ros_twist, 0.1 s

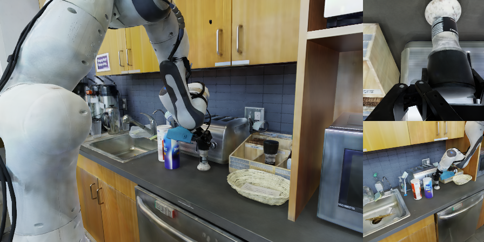R 681 136 126, 65 -3 -76, 4 100 0, 56. Camera -102 -438 418, 73 66 -19, 67 -74 -3

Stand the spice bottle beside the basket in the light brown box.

twist: {linear: {x: -0.002, y: 0.001, z: 0.128}, angular: {x: 0.00, y: 0.00, z: 0.00}}
gripper: {position: 0.016}
